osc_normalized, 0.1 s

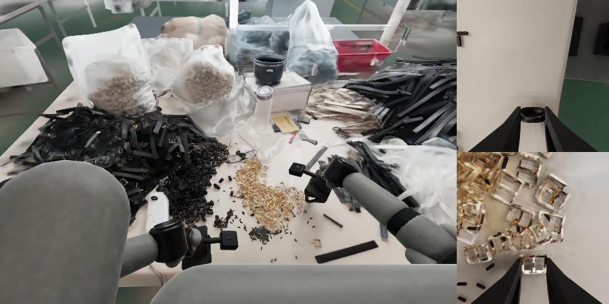R 494 -224 24, 10 14 -99, 82 -57 0, 22. L 291 122 30, 2 -21 -98, -100 -9 0, 22. Base. Camera 63 61 690, 70 0 -72, 0 -100 1

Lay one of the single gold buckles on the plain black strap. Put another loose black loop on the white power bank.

[0.001, -0.010, 0.079, -0.001, -0.013, 0.002, 0.68, 0.010, 0.007, 0.065, -0.005, 0.000, -0.007, 0.74, 0.000, 0.000, 0.000]
